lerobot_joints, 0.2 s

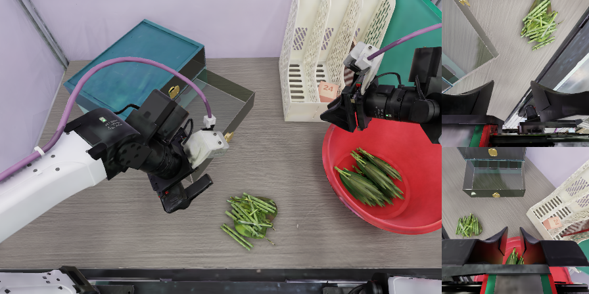R joints -4 82 67 -29 -48 -39, 369 -221 221, 53 70 -47, 81 -58 4, 30. L joints -39 83 70 -56 11 22, 218 105 156, 15 -38 -91, -89 -45 4, 86. Camera -7 4 707, 50 2 -86, 1 -100 -2
{"right_j1.pos": -4.3, "right_j2.pos": 81.9, "right_j3.pos": 66.6, "right_j4.pos": -29.3, "right_j5.pos": -47.6, "right_j6.pos": -39.2, "right_grip.pos": 35, "left_j1.pos": -39.2, "left_j2.pos": 82.8, "left_j3.pos": 69.7, "left_j4.pos": -56.0, "left_j5.pos": 10.9, "left_j6.pos": 21.8, "left_grip.pos": 100}

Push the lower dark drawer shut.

{"right_j1.pos": 0.5, "right_j2.pos": 83.0, "right_j3.pos": 63.7, "right_j4.pos": -18.2, "right_j5.pos": -42.5, "right_j6.pos": -34.2, "right_grip.pos": 21, "left_j1.pos": -36.2, "left_j2.pos": 80.0, "left_j3.pos": 71.4, "left_j4.pos": -58.9, "left_j5.pos": 7.8, "left_j6.pos": 18.2, "left_grip.pos": 100}
